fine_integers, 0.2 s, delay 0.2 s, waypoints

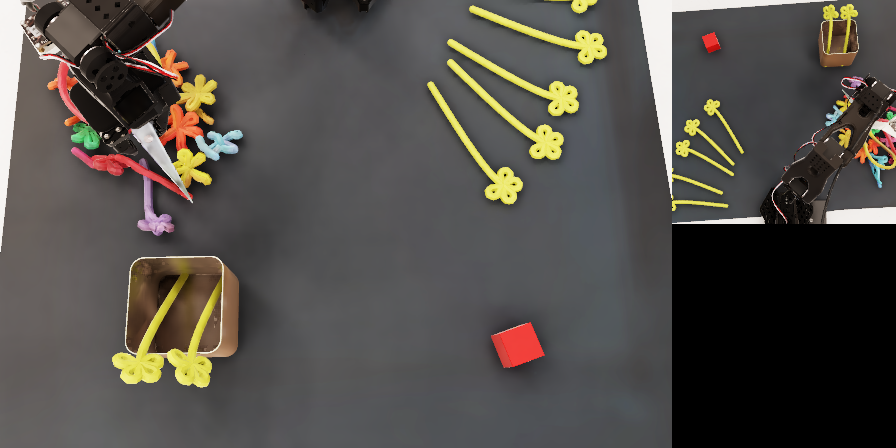R 184 -167 46, -1 0 -100, -64 77 1, 24. Camera 385 14 561, -24 -1 -97, -4 100 0
18388,-16741,4573,10699,-29483,-84,2390

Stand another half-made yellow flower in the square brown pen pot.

19215,-13757,6602,13926,-28288,521,1684
